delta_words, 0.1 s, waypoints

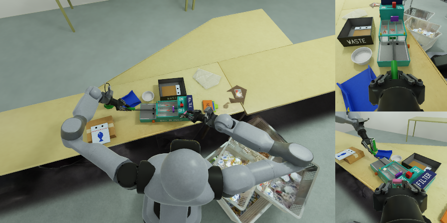R 118 1050 537, -62 58 52, 65 1 76, 30. L -277 1160 626, 67 74 1, 3 -1 -100, 20. Camera 1249, 0 89 46, 100 0 0

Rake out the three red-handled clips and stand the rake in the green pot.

R right 0 tipaway 0 close 30 L right 9 down 1 near 1 ccw 1 close 20
